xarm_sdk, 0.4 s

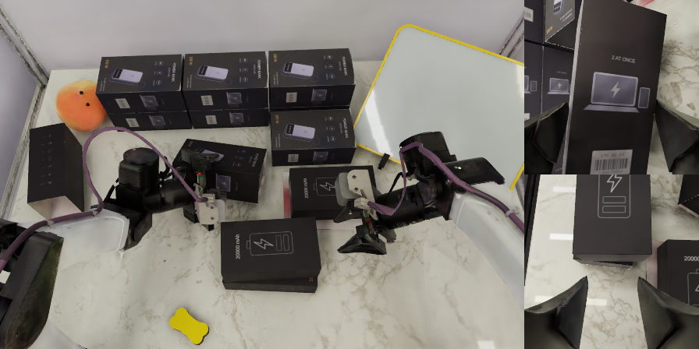R 240 -132 151, -8 84 -54, 100 8 -2, 50. L 385 103 73, 43 -80 -41, -72 -3 -69, 87. Camera -14 -11 850, 46 2 -89, 1 -100 -2
right.set_servo_cartesian([239.5, -131.9, 151.0, -178.2, -57.6, 93.2])
right.set_gripper_position(493)
left.set_servo_cartesian([384.7, 103.0, 73.0, -120.8, -36.1, -132.6])
left.set_gripper_position(850)

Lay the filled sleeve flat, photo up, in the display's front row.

right.set_servo_cartesian([239.5, -131.8, 151.3, -178.2, -57.6, 93.2])
right.set_gripper_position(495)
left.set_servo_cartesian([387.4, 104.4, 76.8, -119.7, -35.1, -133.2])
